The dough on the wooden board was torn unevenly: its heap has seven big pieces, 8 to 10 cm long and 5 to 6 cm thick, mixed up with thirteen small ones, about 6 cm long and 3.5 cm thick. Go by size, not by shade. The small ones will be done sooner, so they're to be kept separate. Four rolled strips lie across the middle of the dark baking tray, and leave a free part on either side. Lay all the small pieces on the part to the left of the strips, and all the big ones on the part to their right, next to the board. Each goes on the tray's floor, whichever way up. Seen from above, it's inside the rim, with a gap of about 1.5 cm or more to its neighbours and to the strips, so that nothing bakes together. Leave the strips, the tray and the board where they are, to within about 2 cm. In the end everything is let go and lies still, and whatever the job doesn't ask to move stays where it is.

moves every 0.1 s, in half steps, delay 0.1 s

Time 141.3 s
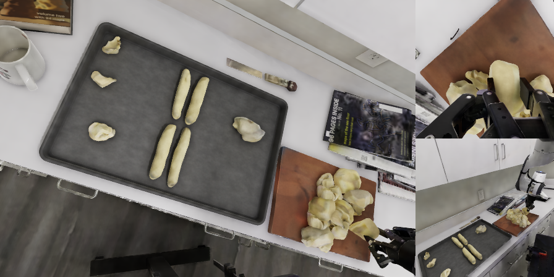C568 R672652228516596525420527446034e584516176

R463436480501502506466
R468472486499504504466
R477492492
R482498495
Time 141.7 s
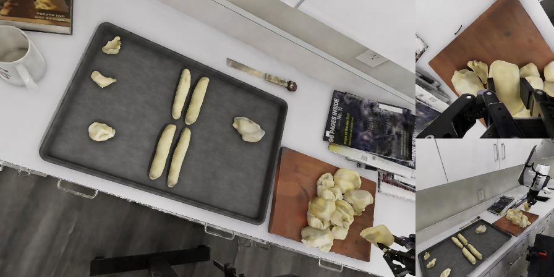C568 R668644226515595526420527446034e579511169

R488496497
R491494499
R496492499
R497492498
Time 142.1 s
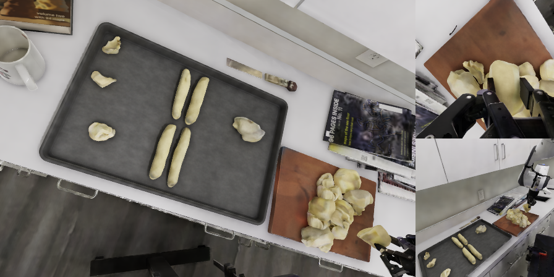C568 R667644225515596524419526447034e578511169

R498494499
hold
hold
hold
